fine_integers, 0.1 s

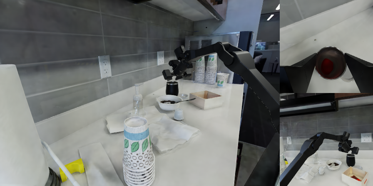R 599 -256 137, 69 -29 -66, -39 -92 -1, 60. Camera 48 534 342, 71 -64 -29, -68 -74 -5
59920,-25606,13711,26685,-5505,12082,5958

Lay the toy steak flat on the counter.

59547,-25446,14393,26700,-5502,12056,7048
